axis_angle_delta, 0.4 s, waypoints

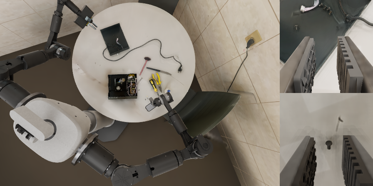R 411 -342 43, 0 0 -100, 94 -33 0, 18. L 629 368 139, 5 -71 -71, -100 -7 -1, 15. Camera 298 -293 1338, 10 7 -99, 58 -81 0

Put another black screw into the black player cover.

right position: -0.2 -0.2 -3.1; gripper: 1.8
left position: 0.0 0.0 0.0; gripper: 1.5
